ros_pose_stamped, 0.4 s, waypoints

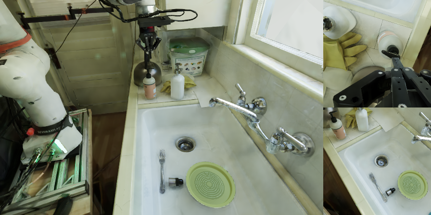R 454 188 245, 0 -2 -100, -100 -4 0, 0. Camera 245 -604 509, 25 77 -58, 94 -34 -5
pose: {position: {x: 0.4539, y: 0.1881, z: 0.2448}, orientation: {x: 0.720, y: -0.694, z: 0.007, w: 0.010}}
gripper: {position: 0.0003}

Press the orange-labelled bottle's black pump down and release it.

pose: {position: {x: 0.4435, y: 0.1962, z: 0.2278}, orientation: {x: 0.708, y: -0.707, z: 0.002, w: 0.002}}
gripper: {position: 0.0000}
